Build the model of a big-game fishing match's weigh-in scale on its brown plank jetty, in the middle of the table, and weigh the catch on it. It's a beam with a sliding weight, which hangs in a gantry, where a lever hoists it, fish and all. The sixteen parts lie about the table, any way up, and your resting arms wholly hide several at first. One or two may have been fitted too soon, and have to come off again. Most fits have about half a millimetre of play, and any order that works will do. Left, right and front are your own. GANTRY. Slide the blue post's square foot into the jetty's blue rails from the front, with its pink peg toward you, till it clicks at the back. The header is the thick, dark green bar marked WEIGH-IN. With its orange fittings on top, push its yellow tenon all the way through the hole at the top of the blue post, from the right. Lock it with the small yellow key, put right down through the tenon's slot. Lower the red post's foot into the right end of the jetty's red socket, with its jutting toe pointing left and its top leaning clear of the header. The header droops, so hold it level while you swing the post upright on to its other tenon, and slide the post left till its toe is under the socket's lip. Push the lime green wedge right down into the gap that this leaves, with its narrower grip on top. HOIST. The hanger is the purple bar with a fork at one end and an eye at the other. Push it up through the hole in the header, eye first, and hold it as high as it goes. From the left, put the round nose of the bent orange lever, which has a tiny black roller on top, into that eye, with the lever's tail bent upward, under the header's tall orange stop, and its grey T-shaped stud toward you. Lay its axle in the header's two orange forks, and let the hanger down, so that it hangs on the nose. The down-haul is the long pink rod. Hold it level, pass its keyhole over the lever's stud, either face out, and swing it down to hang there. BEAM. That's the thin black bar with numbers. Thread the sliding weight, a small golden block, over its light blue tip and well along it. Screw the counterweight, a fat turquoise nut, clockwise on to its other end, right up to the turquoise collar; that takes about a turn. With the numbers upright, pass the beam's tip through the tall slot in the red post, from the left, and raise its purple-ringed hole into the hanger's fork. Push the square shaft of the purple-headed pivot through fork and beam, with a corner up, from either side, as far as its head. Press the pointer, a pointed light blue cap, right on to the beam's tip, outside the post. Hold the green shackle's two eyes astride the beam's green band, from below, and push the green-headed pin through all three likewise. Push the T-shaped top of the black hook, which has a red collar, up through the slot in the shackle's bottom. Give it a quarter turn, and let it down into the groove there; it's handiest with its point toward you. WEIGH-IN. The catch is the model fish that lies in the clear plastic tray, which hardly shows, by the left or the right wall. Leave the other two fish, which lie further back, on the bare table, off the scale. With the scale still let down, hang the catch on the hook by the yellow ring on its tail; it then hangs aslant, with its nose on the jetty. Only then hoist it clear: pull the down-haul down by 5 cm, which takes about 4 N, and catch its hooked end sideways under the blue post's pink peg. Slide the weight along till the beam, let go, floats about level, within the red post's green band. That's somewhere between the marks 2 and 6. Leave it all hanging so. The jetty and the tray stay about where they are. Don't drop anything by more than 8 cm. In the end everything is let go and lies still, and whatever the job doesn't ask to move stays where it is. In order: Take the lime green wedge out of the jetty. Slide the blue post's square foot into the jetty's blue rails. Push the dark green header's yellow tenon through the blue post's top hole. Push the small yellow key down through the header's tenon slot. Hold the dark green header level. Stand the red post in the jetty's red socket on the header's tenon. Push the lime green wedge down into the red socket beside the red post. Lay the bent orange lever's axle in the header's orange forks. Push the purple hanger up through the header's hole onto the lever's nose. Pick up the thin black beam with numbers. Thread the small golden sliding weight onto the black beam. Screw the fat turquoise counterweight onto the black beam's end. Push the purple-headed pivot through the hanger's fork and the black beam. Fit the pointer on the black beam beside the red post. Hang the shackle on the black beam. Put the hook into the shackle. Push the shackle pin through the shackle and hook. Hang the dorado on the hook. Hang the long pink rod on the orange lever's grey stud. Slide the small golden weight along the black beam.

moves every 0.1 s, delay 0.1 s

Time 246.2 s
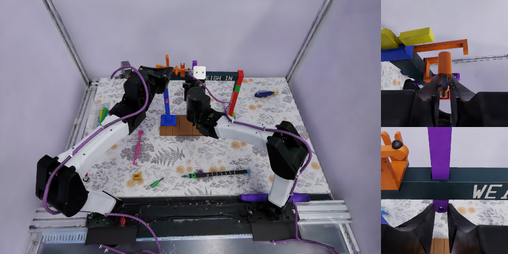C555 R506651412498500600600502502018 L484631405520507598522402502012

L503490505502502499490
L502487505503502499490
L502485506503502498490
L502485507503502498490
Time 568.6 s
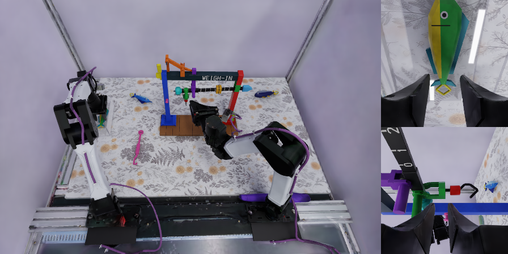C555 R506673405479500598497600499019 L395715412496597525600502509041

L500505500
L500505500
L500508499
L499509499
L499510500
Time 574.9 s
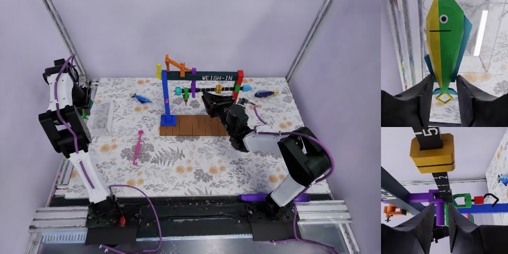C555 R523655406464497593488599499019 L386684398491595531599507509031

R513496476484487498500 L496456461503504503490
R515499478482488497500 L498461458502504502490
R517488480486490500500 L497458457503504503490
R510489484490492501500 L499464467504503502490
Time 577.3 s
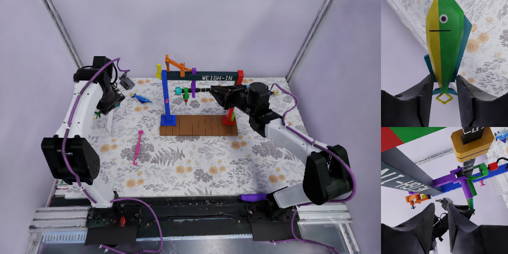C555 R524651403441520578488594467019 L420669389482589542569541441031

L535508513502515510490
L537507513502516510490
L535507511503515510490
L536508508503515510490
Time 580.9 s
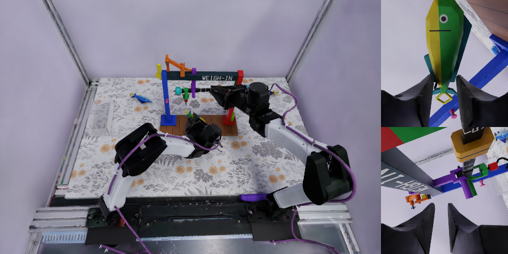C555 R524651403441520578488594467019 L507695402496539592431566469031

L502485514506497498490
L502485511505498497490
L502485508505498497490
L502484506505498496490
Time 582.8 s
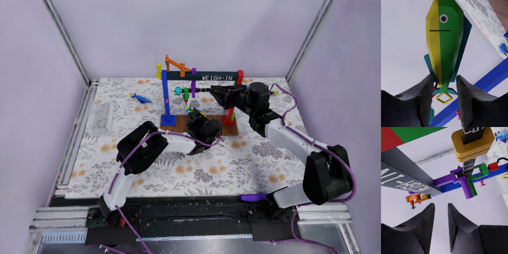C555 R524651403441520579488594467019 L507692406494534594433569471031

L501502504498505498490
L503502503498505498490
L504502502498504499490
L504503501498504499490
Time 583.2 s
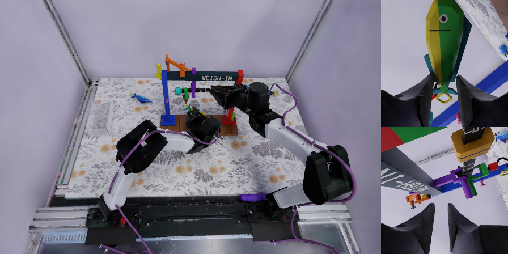C555 R524651403441520579488594467019 L506692407495535594434569471031

L504503501498504499490
L504503502498504499490
L504503503498504499490
L504503503499503499490
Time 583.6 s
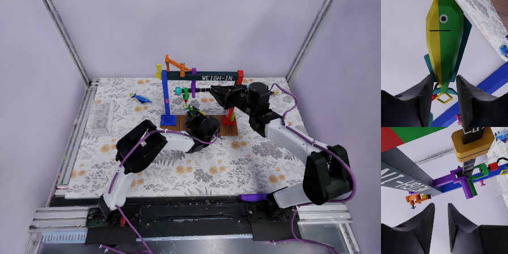C555 R524651403441520579488594467019 L506692408495535594433569471031

L505503503499503499490
L505504504499503498490
L506504504499503498490
L506505505498503499490
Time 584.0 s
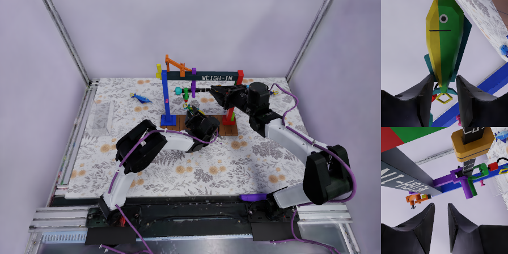C555 R524651403441520579488594467019 L506692409495535594434569471031

L506505504498504499490
L506504502498504499490
L506505501498504499490
L506505500498504499490
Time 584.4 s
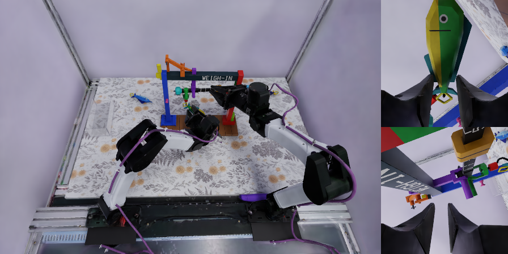C555 R524651403441520579488594467019 L506691409495535594434569471031

L506505500498504499490
L505504500499503499490
L503504500
L501503500
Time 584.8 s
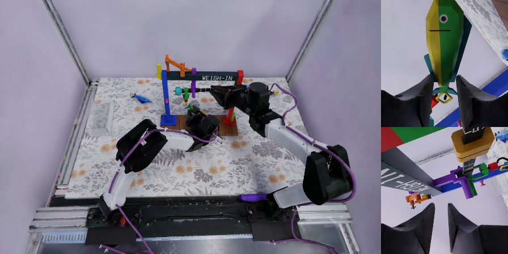C555 R524651403441520579488594467019 L507692410498536593434570472031

L500503499
L499502499
L498502499
L498502499
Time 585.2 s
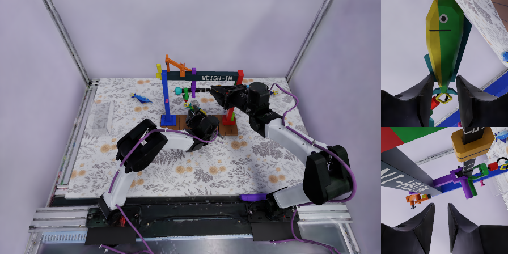C555 R524651403441520579488594467019 L508692410499535594434570473031

L498502499
L498502499
L498503499
L498503499
L498502499
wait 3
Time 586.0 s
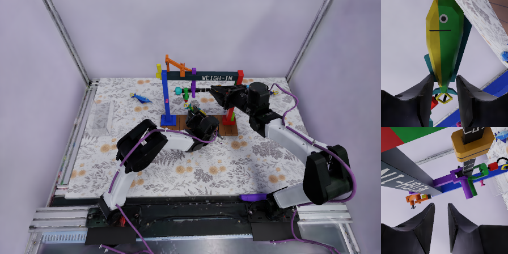C555 R524651403441520579488594467019 L507693410499536593434570473031

hold
L499500501
L499501501500499501490
L499502502
L499502503500498501490
L499501503
L499499503501497501490
L500497504502497500490
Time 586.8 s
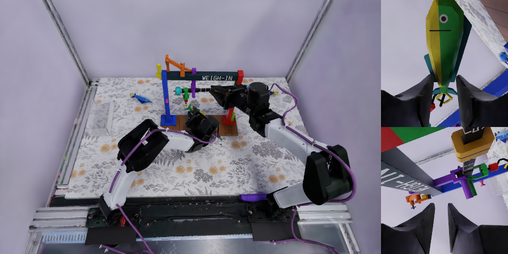C555 R524651403441520579488594467019 L507695410498537593433568472031

L500496504502497500490
L501494505502497499490
L502492506502498498490
L502493506502498498490
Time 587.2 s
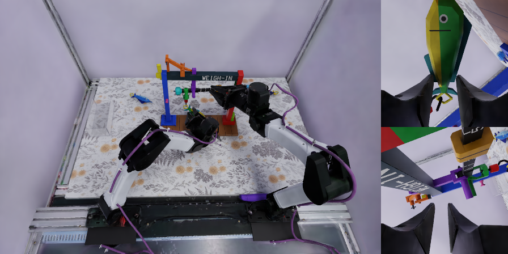C555 R524651403441520579488594467019 L507696410497537593432567471031

L502494506502499498490
L503494505
L503494504
L503494504
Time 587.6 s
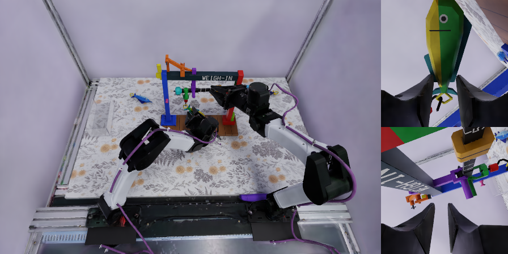C555 R524651403441520579488594467019 L506696411496536593433568471031

L503494503
L503494503
L503494503
L502495503
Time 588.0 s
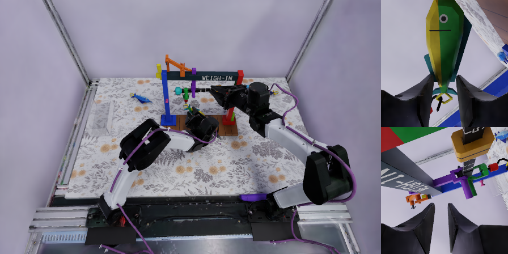C555 R524651403441520579488594467019 L507696411496536593433568471031

L501496502
L500498501
hold
hold
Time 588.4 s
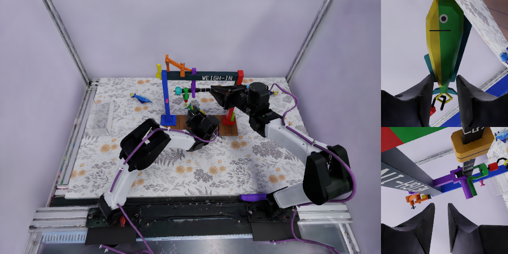C555 R524651403441520578488594467019 L507695412497535594434569472031

hold
L498502498496499507490
L497504496491499514490
L497506494487499520490
L495509492484499524490
L492514489483498526490
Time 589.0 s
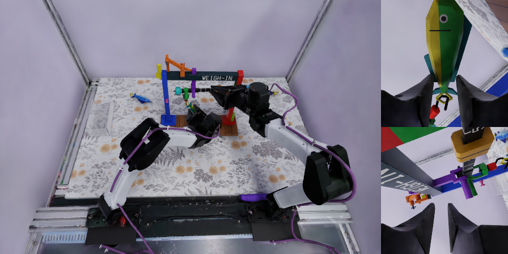C555 R524651403441520578488594467019 L508693412492541591428560466031

L490517487482498528490
L488519485481498529490
L488518484481498529490
L489514485485498523490
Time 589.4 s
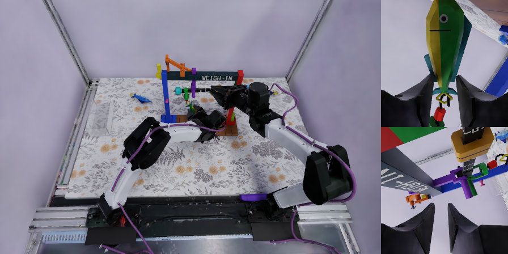C555 R524651403441520578488594467019 L507696412480552583418537457031

L490511486490499516490
L491509486494499511490
L494506488496500508490
L496504490497500506490
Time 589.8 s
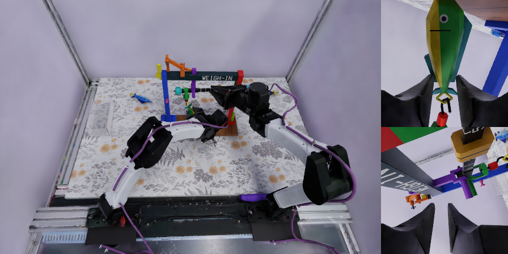C555 R524651403441520578488594467019 L505697411474556579415526454031

L497504491498500505490
L498503493499500504490
L499502495
L498502497
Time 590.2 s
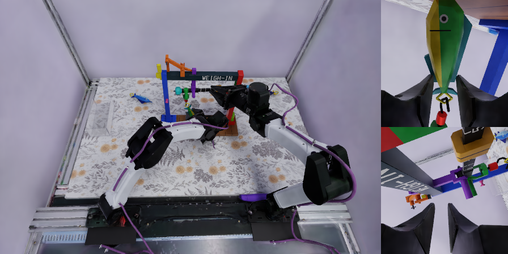C555 R524651403441520578488594467019 L505698409472556578414522454031

L497502499
L497502499
L498502499
hold
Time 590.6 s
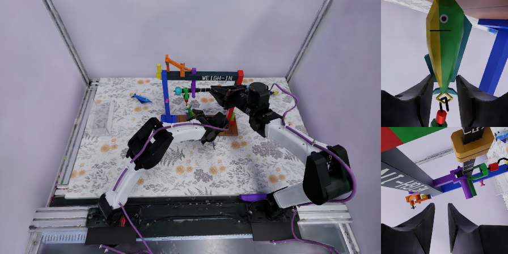C555 R524651403441520578488594467019 L505698409472556578414521454031

hold
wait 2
L500499501501500499490
L500500502503500499490
L499500503504500499490
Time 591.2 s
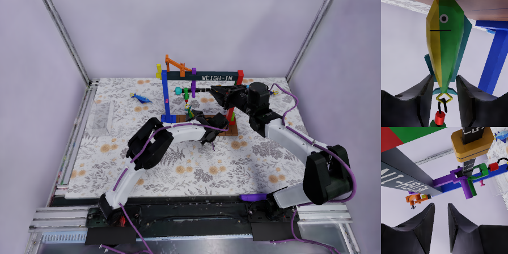C555 R524651403441520578488594467019 L504699408471555578414520454031

L500500504505501499490
L501500504503501499490
L502500503
L503500503
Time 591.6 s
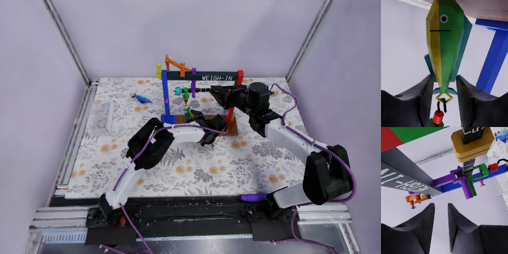C555 R524651403441520578488594467019 L503699409470551580414523454031

L502500502
L502500503
L502500502
L502500502
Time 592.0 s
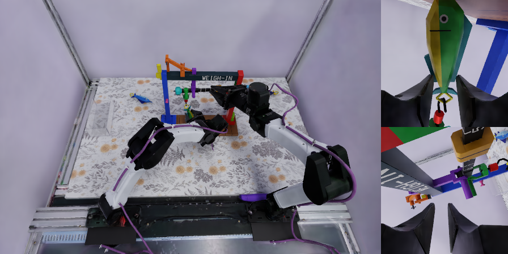C555 R524651403441520578488594467019 L504699409470551581414522454031

L502500502
hold
hold
hold
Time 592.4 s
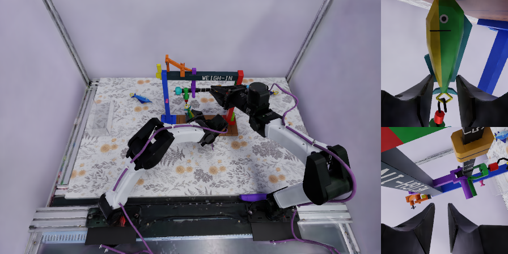C555 R524651403441520578488594467019 L504699409471551581414522455031

L500500501500501499520
L501500501500501499520
L500500500500501499519
hold
L498500498
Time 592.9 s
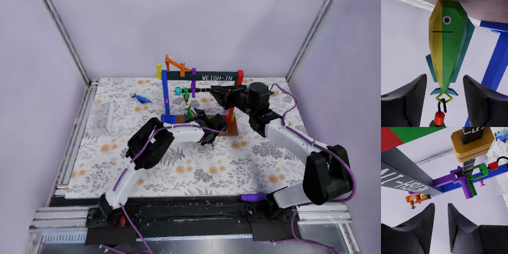C555 R524651403441520578488594467019 L504699409472552581414523456049

L498498499
L499496500
L500495500
L500495500
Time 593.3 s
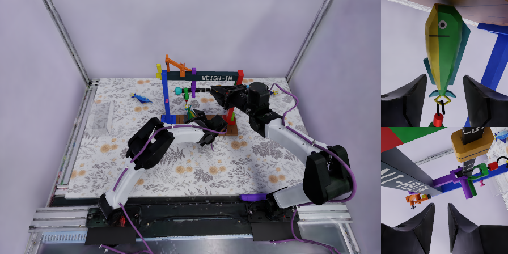C555 R524651403441520578488594467019 L504700409472552581413522456049

L500495500
L500496500
L500496500
L500497500
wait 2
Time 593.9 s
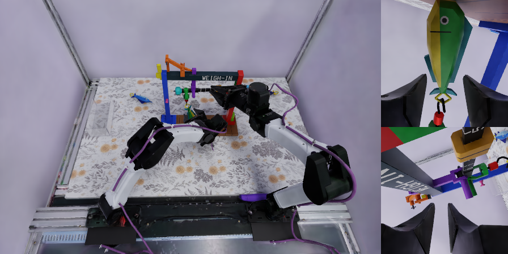C555 R524651403441520578488594467019 L504699409473552581413523456049

L502494491
L505489482
L506488479
L505488480
L504492483
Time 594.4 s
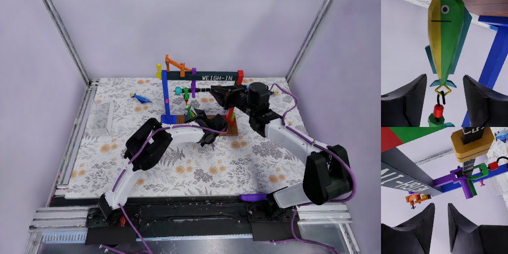C555 R524651403441520578488594467019 L506696406474552581413524457049

L501496487
L500496488500497502500
L500494489501497502500
L501492490
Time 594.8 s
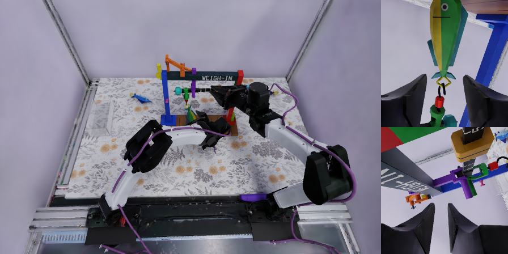C555 R524651403441520578488594467019 L506696403472553580413522455049

L502491493
L503491495
L503491497
L503491498
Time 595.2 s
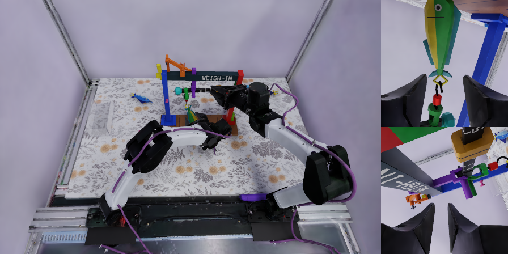C555 R524651403441520578488594467019 L506696401472553580413521455049

L503491498
L503491498
L503492499
L502495499
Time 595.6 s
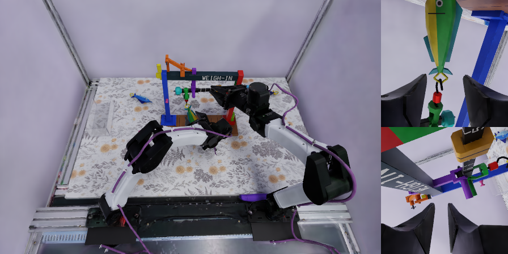C555 R524651403441520578488594467019 L506694401471552580414522455049

hold
hold
hold
hold
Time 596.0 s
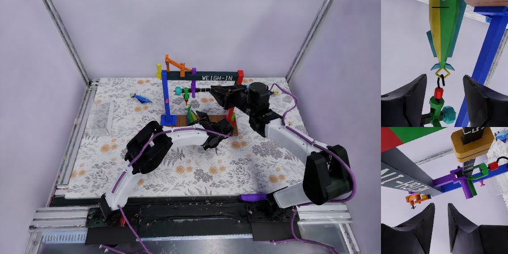C555 R524651403441520578488594467019 L507693401471551581414523455049

hold
L485504497497496496494
L471507494495491492494
L472507493495491492495
L463512491493488491500
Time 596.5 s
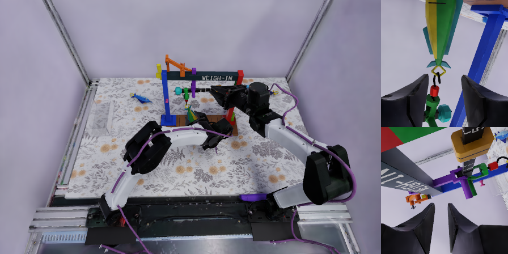C555 R524651403441520578488594467019 L503691400470552580417527451044

L458518489491486490500
L458523487490486491500
L455523483489484490500
L454521481490483489500
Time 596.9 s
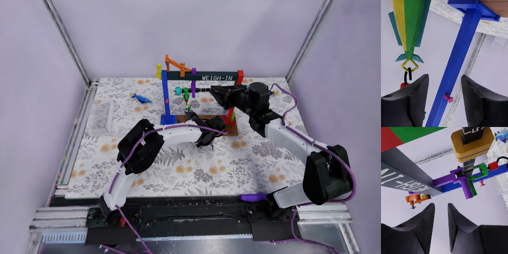C555 R524651403441520578488594467019 L493692397464557574427532440044

L458521480490484490500
L456520477490483490500
L456520475490481490500
L460521475490483492500
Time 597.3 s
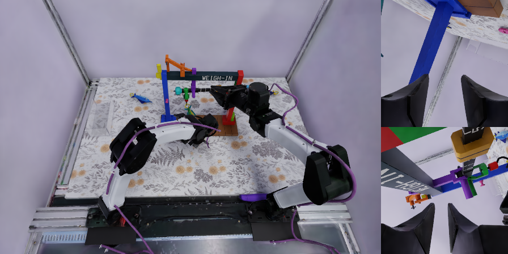C555 R524651403441520578488594467019 L482693393460564566441537428044

L459520472490481492500
L457520469490480492500
L462519471491482493500
L461517469491479493500
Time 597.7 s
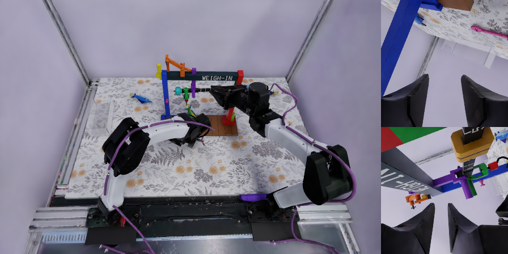C555 R524651403441520578488594467019 L472695386455569557457539418044

L462516468492476492500
L462518467492474490500
L462519467492472489500
L466519470492472488500
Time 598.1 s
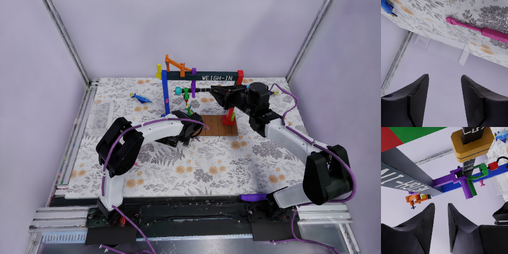C555 R524651403441520578488594467019 L463695380450574546479541411044

L471519473493471487500
L474520475493472487500
L477520477493472486500
L481519479494472485500
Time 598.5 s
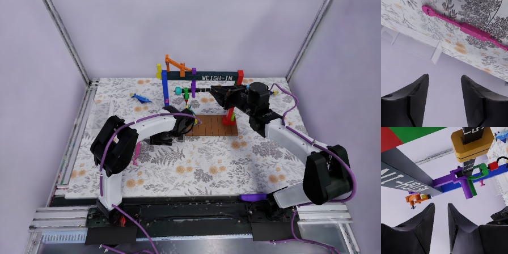C555 R524651403441520578488594467019 L455698376449580533508542410044

L484518481495472484500
L487517483495473484500
L489517485496473483500
L492516487496473483500
